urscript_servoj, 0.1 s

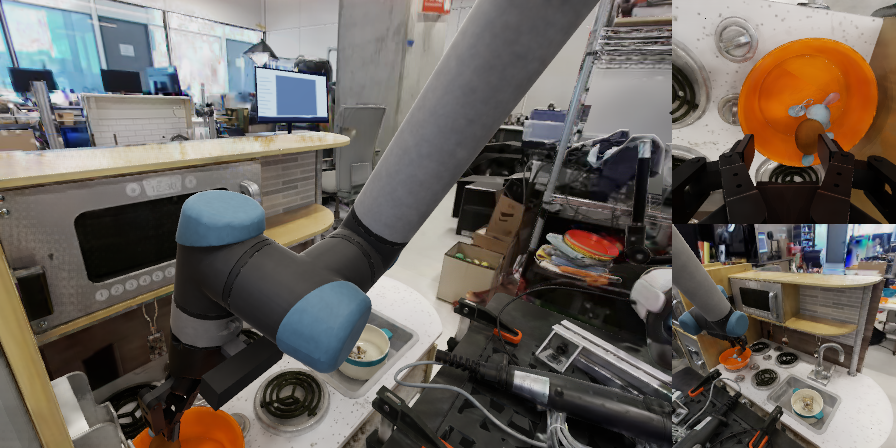R joints -167 -49 112 -166 -87 185, 563 277 182, 21 10 -97, -15 99 7, 56. Camera 234 393 572, 61 -70 -37, -74 -67 5
servoj([-2.9213, -0.8623, 1.9583, -2.9015, -1.5170, 3.2303])
rq_move(87)

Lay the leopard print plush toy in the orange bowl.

servoj([-2.9252, -0.8722, 1.9707, -2.9166, -1.5199, 3.2256])
rq_move(86)
